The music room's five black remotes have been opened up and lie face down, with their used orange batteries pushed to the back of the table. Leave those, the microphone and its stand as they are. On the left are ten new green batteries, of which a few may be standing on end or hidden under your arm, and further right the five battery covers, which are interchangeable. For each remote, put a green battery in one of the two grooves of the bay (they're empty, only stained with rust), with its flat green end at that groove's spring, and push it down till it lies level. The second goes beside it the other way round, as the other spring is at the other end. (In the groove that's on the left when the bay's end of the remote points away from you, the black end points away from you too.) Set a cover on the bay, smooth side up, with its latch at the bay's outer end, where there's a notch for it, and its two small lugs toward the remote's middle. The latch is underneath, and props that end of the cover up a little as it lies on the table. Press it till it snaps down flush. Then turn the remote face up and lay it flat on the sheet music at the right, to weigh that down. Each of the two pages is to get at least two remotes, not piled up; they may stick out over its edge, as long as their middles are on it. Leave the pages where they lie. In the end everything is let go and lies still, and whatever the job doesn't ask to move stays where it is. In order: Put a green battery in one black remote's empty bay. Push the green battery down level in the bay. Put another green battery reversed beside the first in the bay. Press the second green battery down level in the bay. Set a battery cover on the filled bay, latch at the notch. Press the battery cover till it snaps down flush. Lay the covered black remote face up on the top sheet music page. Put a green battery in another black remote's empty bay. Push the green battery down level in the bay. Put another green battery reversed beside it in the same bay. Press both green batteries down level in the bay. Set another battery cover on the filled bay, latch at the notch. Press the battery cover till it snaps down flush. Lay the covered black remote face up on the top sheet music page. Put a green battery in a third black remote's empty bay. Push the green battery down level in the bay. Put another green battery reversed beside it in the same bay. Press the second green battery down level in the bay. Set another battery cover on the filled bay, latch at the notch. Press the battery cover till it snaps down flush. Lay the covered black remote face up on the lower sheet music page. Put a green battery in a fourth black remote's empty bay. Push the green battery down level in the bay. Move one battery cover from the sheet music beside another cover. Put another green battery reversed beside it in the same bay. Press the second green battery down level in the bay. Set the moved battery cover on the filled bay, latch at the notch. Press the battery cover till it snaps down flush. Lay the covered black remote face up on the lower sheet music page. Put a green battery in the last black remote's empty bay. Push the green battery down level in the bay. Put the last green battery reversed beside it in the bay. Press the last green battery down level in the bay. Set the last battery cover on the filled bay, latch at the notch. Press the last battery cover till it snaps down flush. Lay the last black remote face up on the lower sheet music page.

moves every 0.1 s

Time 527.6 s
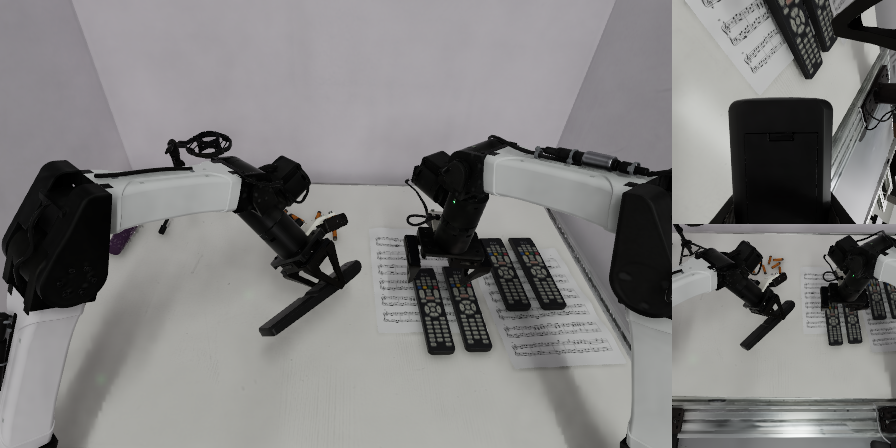C541 R545643375491600502400491499093 L499637366567569474555430454048

R482467500501499525500 L514467517494485480490
R480477499500498529500 L513469519492483478490
R478485499500498531500 L512469521492482476490
R475490500501498533500 L513465523494482475490
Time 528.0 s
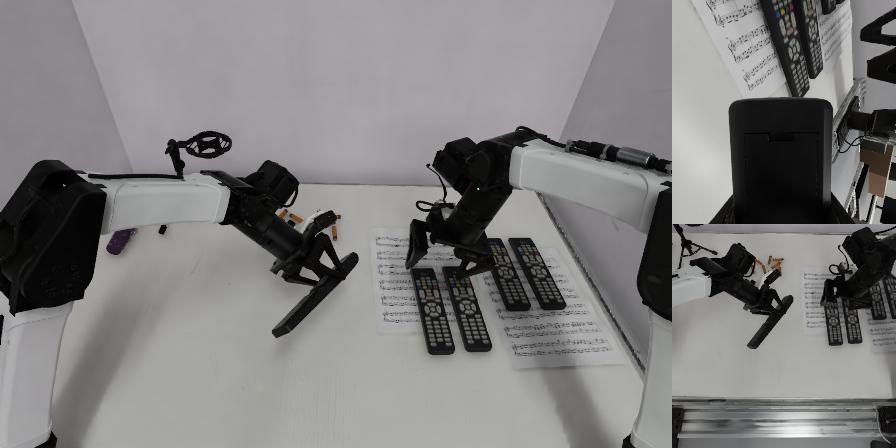C541 R542638374469595501405469501093 L500638369578559480554420473048

R472490502502498534500 L514462523496482474490
R470487504504498535500 L514458523497482472490
R470483507505498536500 L513456524499483472490
R470480508505499537500 L512464525499483472490
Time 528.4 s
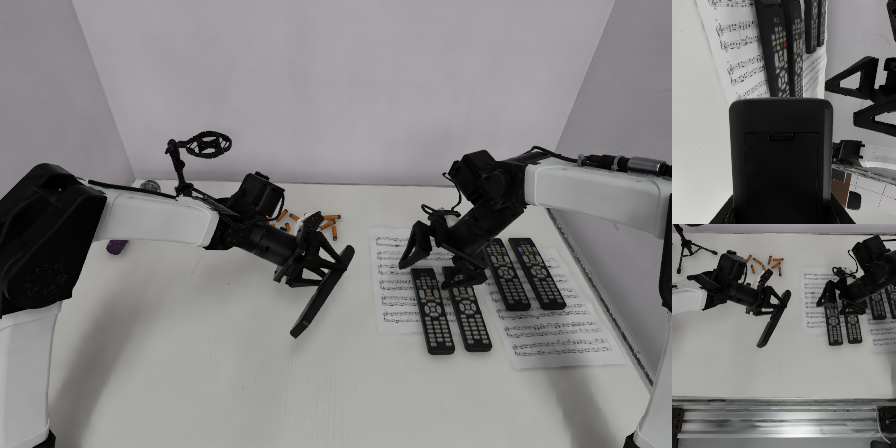C541 R537640372445584499416445502093 L501639374589546492545411491048

R470478508505499537500 L511472526499482474490
R471477508504500538500 L509472525500482473490
R471474508504500538500 L508472525502481474490
R473472507504500538500 L506474527504480474490
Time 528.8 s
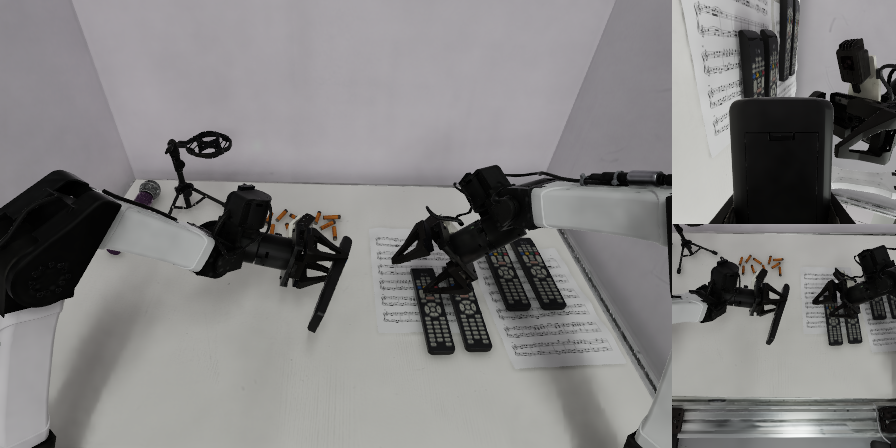C541 R531640373424565500435424506093 L503637378595529505529404503048

R474470508505500538500 L505475527504479475490
R476467506505499538500 L504476525505480475490
R477464506505499538500 L504475523507480476490
R479462505506498538500 L503477519508483479490
